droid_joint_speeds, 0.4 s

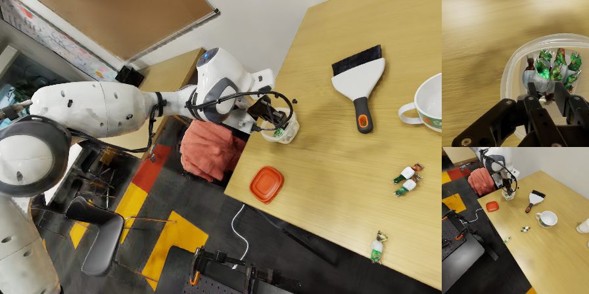R joints 6 45 -14 -101 16 145 7, 647 -89 59, 0 0 -100, 44 90 0, 26. Camera 239 -514 631, 37 72 -59, 26 -69 -67

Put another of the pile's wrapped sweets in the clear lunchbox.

[0.00, -0.31, -0.04, -0.16, -0.10, -0.15, -0.07, 0.47]
